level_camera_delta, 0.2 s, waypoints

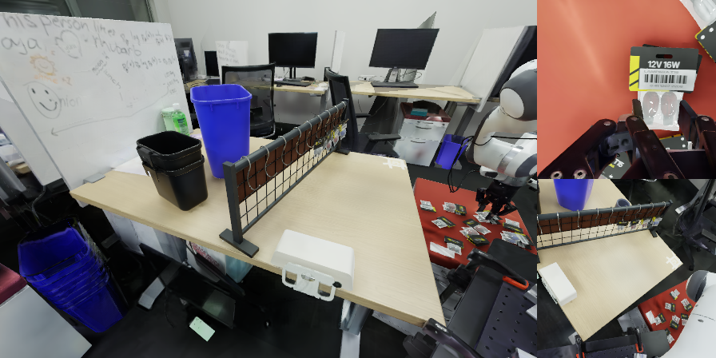R 889 613 668, 0 100 0, 9 0 -100, 37. Camera 460, -1 54 84, 100 1 0

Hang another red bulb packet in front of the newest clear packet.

R492471506500499500488
